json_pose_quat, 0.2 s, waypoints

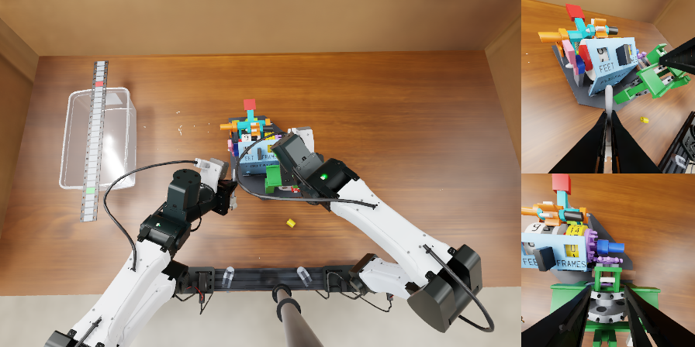R 286 -74 170, 50 3 -86, 9 -100 2, 45. L 240 96 141, 55 -57 -61, -45 -82 36, 8. Camera 29 18 894, 30 0 -95, -1 -100 -1
{"right": {"position": [0.286, -0.074, 0.170], "rotation": [0.004, -0.964, -0.047, -0.262], "gripper": 0.045}, "left": {"position": [0.240, 0.096, 0.141], "rotation": [0.261, 0.886, -0.148, 0.354], "gripper": 0.008}}

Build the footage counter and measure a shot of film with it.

{"right": {"position": [0.266, -0.060, 0.208], "rotation": [0.038, -0.957, -0.072, -0.280]}, "left": {"position": [0.240, 0.095, 0.141], "rotation": [0.263, 0.885, -0.146, 0.355], "gripper": 0.000}}
